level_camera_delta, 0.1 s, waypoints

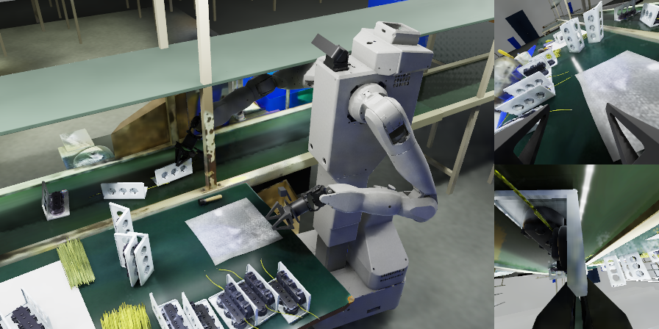R -321 1194 1751, -48 73 -48, 59 -14 -80, 5. L 93 1155 1303, -88 37 -31, -19 31 93, 90. Camera 1281, 0 56 83, 100 0 0

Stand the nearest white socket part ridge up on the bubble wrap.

R500501502499500499495 L501502501500500500499
